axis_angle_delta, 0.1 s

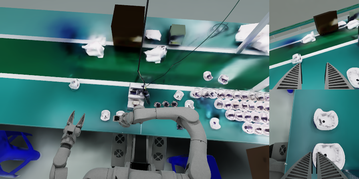R 378 172 66, 18 34 -92, 98 2 20, 10. L 367 453 202, 94 0 -35, -10 -96 -27, 62. Camera 35 57 1306, 45 2 -89, 7 -100 2

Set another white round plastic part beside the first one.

right position: 0.4 3.1 -1.8; rotation: 0.06 -0.84 0.54 0.6; gripper: 0.0
left position: 0.0 0.0 0.0; rotation: 0.36 0.65 0.67 0.2; gripper: 6.3
